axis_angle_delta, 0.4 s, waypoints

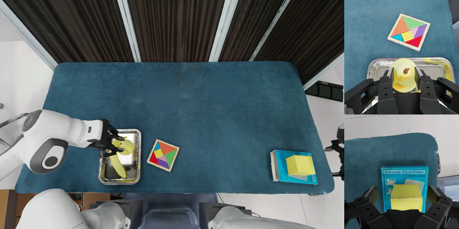R 242 -626 139, 0 5 -100, -100 5 0, 85. L 292 211 131, 3 -52 -85, -100 -7 0, 34. Camera 104 -12 877, 40 1 -92, 3 -100 0

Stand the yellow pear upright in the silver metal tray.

right position: -1.0 -2.6 -1.4; rotation: -0.96 0.24 0.13 2.2; gripper: 8.5
left position: 0.0 0.0 0.1; rotation: -0.60 -0.79 -0.13 0.1; gripper: 0.0
